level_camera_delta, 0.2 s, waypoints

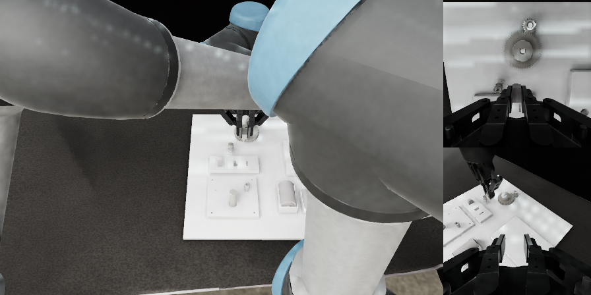R 267 541 585, -52 68 51, 70 0 71, 26. L 54 643 680, 0 100 0, 100 0 0, 12. Camera 717, 0 72 70, 100 0 0

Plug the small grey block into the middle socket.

R500500500500499500499 L500515499500500500488
